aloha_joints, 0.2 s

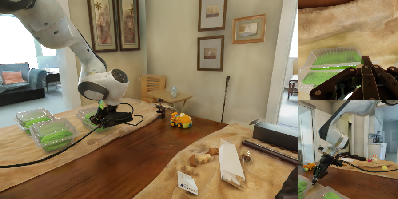R joints 20 34 3 -109 63 142 -116, 581 353 74, 2 63 -78, -100 4 1, 0. Camera 201 -448 435, 64 72 -27, 75 -66 -2
[0.357, 0.588, 0.057, -1.898, 1.092, 2.478, -2.018, 0.00]

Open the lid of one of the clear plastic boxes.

[0.385, 0.555, 0.041, -1.901, 1.057, 2.486, -1.948, 0.00]
